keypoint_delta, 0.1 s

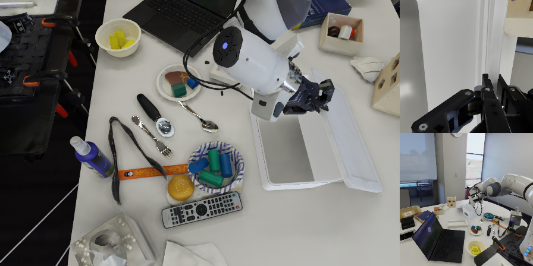R 310 549 350, 77 64 5, 64 -77 5, 11. Camera 689, 0 89 45, 100 0 0

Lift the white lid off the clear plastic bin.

R491503498505493499492509497
